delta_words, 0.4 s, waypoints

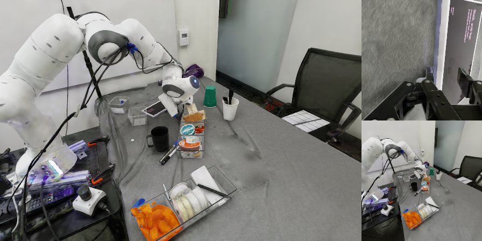R -135 598 1011, -53 70 48, -52 -72 47, 36. Camera 626, -3 57 82, 100 6 0

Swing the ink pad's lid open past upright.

R left 12 down 2 away 12 ccw 1 open 1
